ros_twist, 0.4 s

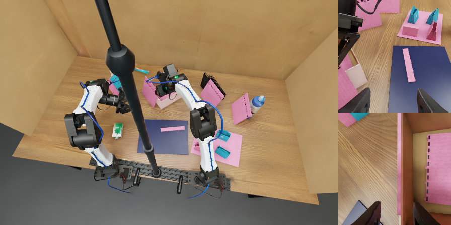R 449 49 151, 21 54 -82, 60 -73 -33, 35. L 311 152 220, 8 -90 -43, -100 -9 -1, 46. Camera -126 -47 1003, 46 2 -89, 8 -100 1

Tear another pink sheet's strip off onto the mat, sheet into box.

right_twist: {linear: {x: 0.014, y: 0.020, z: -0.017}, angular: {x: 0.00, y: 0.02, z: -0.01}}
right_gripper: {position: 0.024}
left_twist: {linear: {x: 0.000, y: 0.000, z: 0.000}, angular: {x: 0.00, y: 0.00, z: 0.00}}
left_gripper: {position: 0.046}
